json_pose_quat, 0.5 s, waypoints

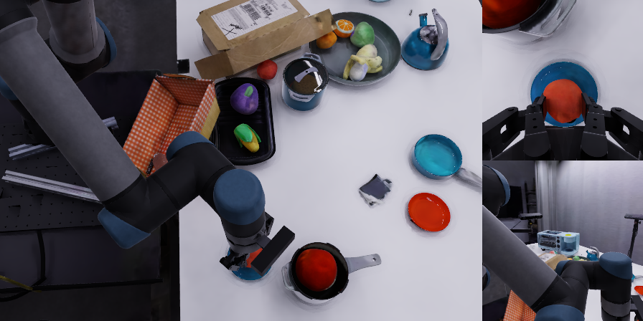R 476 -393 48, 6 -6 -100, -71 -70 0, 39. Camera 450 -618 926, 2 45 -89, 100 -6 -1
{"arm": {"position": [0.476, -0.393, 0.048], "rotation": [0.015, 0.922, -0.384, 0.041], "gripper": 0.039}}

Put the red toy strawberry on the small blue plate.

{"arm": {"position": [0.477, -0.394, 0.038], "rotation": [0.014, 0.924, -0.381, 0.037], "gripper": 0.070}}
